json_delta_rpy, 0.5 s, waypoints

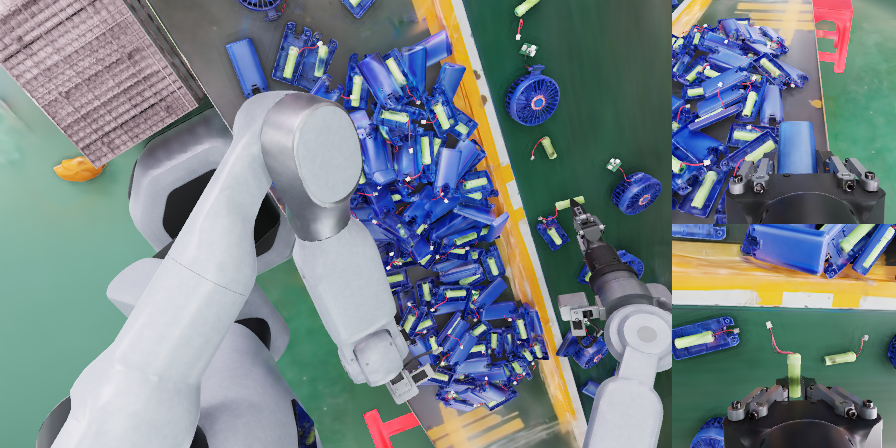R 675 -101 88, 30 16 -94, -8 99 14, 14. L 233 -224 87, 0 -73 -68, -100 -6 6, 42. Camera 320 470 753, -8 -48 -87, 89 -43 16

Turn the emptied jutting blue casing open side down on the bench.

{"right": {"position": {"x": 14.9, "y": 4.7, "z": -65.5}, "rotation": {"roll": -4.1, "pitch": 0.9, "yaw": -0.6}, "grip": 0.00}, "left": {"position": {"x": -21.6, "y": -5.8, "z": -72.1}, "rotation": {"roll": 1.4, "pitch": -3.1, "yaw": -1.5}, "grip": 0.00}}
